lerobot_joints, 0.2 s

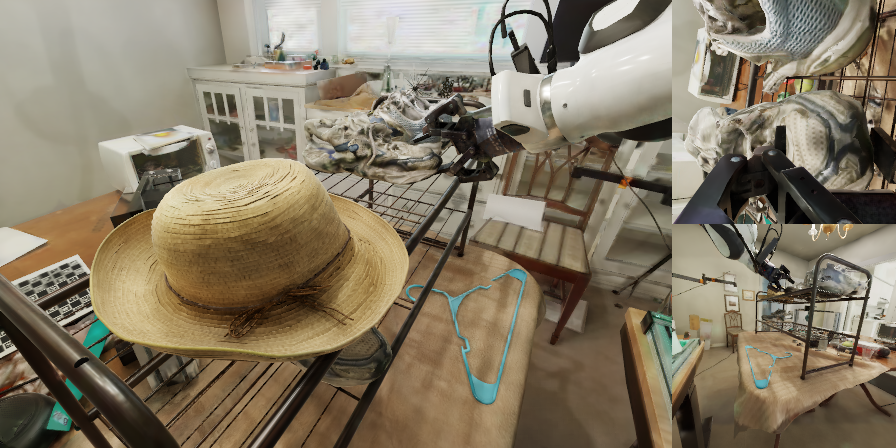R joints 15 -22 -19 -150 -116 158 10, 538 -39 355, 81 -30 -50, -56 -12 -82, 60. Camera 390 515 550, 45 -73 -52, -86 -51 -2
{"j1.pos": 14.8, "j2.pos": -22.5, "j3.pos": -19.0, "j4.pos": -149.9, "j5.pos": -116.3, "j6.pos": 158.4, "j7.pos": 10.2, "grip.pos": 71}

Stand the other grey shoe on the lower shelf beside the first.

{"j1.pos": 15.6, "j2.pos": -20.2, "j3.pos": -19.9, "j4.pos": -148.0, "j5.pos": -118.0, "j6.pos": 159.1, "j7.pos": 13.0, "grip.pos": 71}
